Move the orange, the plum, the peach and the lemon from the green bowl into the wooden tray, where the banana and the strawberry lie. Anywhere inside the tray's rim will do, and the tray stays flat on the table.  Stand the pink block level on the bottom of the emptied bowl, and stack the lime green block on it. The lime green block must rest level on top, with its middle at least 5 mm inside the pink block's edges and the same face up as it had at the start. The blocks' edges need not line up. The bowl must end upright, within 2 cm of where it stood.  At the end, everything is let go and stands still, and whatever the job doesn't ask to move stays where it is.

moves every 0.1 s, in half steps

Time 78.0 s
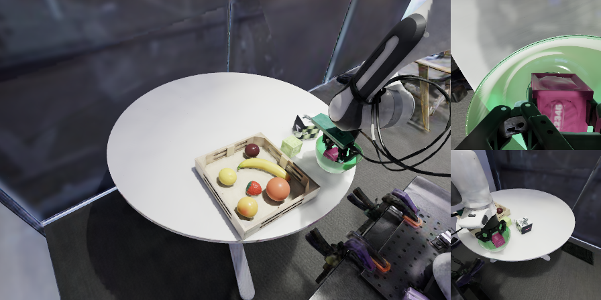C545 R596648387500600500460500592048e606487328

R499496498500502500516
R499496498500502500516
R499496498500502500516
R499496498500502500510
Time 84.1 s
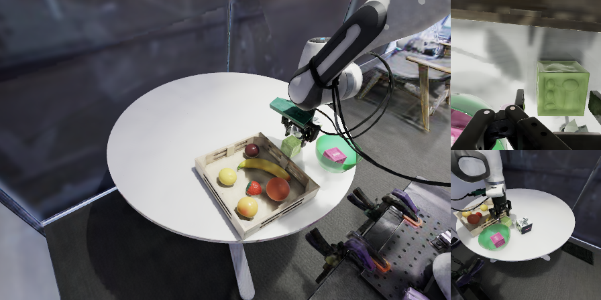C545 R565642402503600499441503581071e596492328

R491542516504496505500
R489540517502496506500
R489540517502498506500
R491540516502498506500
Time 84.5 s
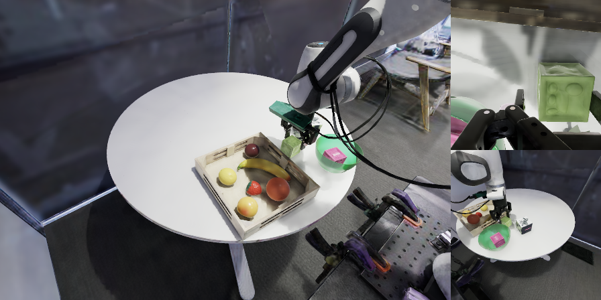C545 R565645402503600499441503580071e595494329

R491538516503498508500
R490532514503498508500
R490528514503498508500
R490524514502498506500
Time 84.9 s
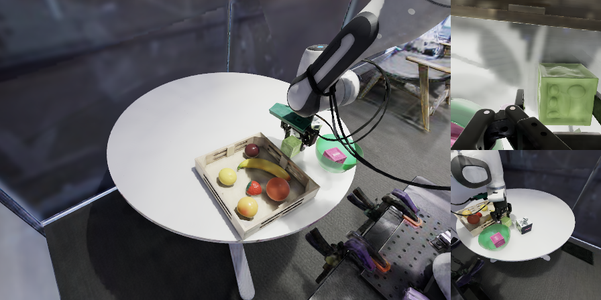C545 R565646402503600499440503580071e595495330

R488522515502500506500
R488522515502500506500
R490520512
R493516511
